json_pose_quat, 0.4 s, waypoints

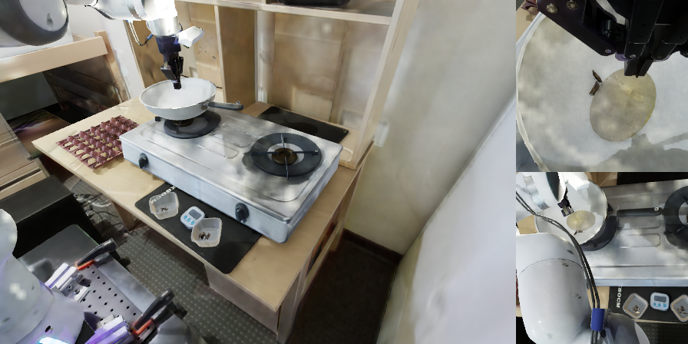R 672 299 251, 0 -1 -100, 90 44 -1, 7. Camera 101 -466 624, 61 44 -65, 58 -81 -1
{"arm": {"position": [0.672, 0.299, 0.251], "rotation": [0.000, 0.531, 0.848, -0.004], "gripper": 0.007}}

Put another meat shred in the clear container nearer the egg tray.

{"arm": {"position": [0.547, 0.213, 0.252], "rotation": [-0.001, 0.564, 0.826, 0.000], "gripper": 0.006}}
